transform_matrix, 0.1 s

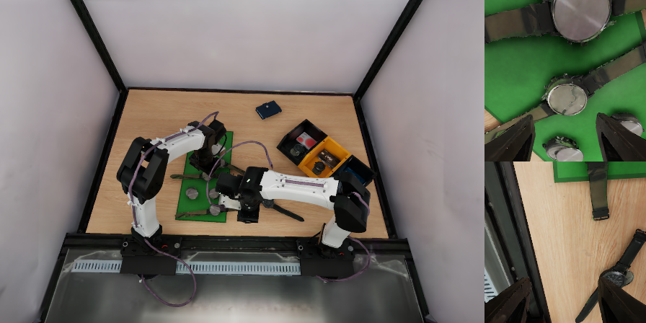R 96 -26 104, 0 0 -100, 100 -7 0, 55. L 279 134 54, -2 2 -100, -53 -85 -1, 51. Camera -203 19 972, 50 -2 -87, 1 -100 3
right matrix: 0.074 0.997 0.003 0.096 0.997 -0.073 -0.003 -0.026 -0.003 0.003 -1.000 0.104; gripper: 0.055
left matrix: 0.848 -0.529 -0.019 0.279 -0.528 -0.849 0.024 0.134 -0.029 -0.010 -1.000 0.054; gripper: 0.051

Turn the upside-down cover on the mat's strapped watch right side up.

right matrix: 0.074 0.997 0.001 0.096 0.997 -0.074 -0.003 -0.026 -0.003 0.002 -1.000 0.104; gripper: 0.057
left matrix: 0.848 -0.530 -0.020 0.279 -0.530 -0.848 0.020 0.133 -0.028 -0.006 -1.000 0.052; gripper: 0.050
